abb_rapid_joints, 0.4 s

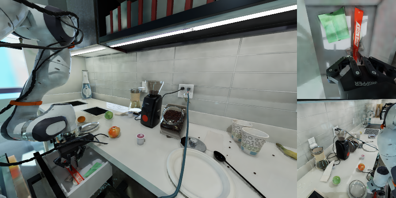R joints 31 41 2 -159 11 200 -67, 258 135 -122, 0 -5 -100, -100 3 -1, 23. Camera 91 -410 355, 85 48 -21, 50 -86 4
MoveAbsJ [30.7,41.4,2.2,-159.4,11.2,200.1,-66.8], vmax, fine, tool0;
g_MoveTo 23.0;

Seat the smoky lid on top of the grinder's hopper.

MoveAbsJ [37.0,12.2,-5.4,-169.3,11.2,178.1,-68.2], vmax, fine, tool0;
g_MoveTo 22.5;
